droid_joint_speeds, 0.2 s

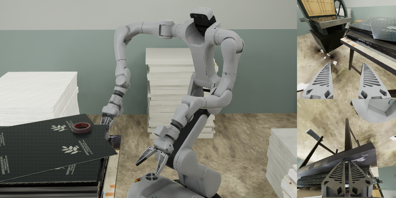R joints 24 -66 -150 -111 -87 -12 25, 408 -262 21, 66 18 -72, -26 96 0, 11. L joints 67 -1 0 -102 0 54 0, 522 223 38, 78 -1 -63, -1 -100 1, 119. Base. Camera 1475 1183 880, -67 -66 -34, -71 71 0

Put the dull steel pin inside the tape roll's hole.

[0.00, 0.00, -0.01, 0.00, 0.00, 0.01, 0.00, 0.91, 0.00, 0.00, 0.00, 0.00, 0.00, 0.00, 0.00, 0.01, 0.000, 0.000, 0.00]
